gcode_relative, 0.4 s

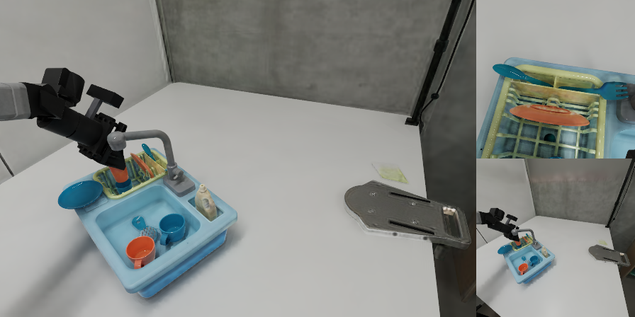R 585 142 160, 64 -15 -75, -24 -97 -1, 38. Camera 192 -371 565, 74 35 -58, 40 -92 -4

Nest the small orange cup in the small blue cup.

G91 G1 X-1.1 Y-0.9 Z-6.2 A-0.1 B0.3 C0.0 S33.4
